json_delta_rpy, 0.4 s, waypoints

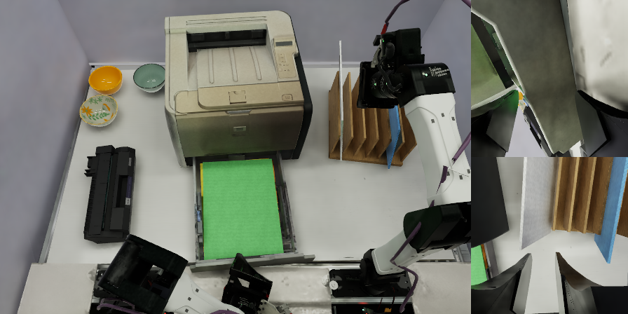R 372 -272 288, 64 -1 -77, -4 -100 -2, 26. L 25 33 52, 79 -27 -55, -52 19 -84, 65. Camera -167 46 958, 50 0 -87, 0 -100 0

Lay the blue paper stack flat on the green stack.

{"right": {"position": {"x": 86.4, "y": -96.1, "z": -17.4}, "rotation": {"roll": -13.3, "pitch": 4.4, "yaw": -4.4}, "grip": 0.33}, "left": {"position": {"x": -11.5, "y": 1.1, "z": -7.5}, "rotation": {"roll": -0.5, "pitch": 3.5, "yaw": -0.1}, "grip": 0.77}}
